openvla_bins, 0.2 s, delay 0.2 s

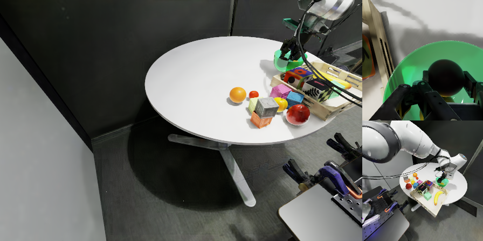R 532 -308 911, -30 71 64, -16 -70 70, 53. Camera 529, -8 -70 -71

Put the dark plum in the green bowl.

128 128 128 128 127 127 197
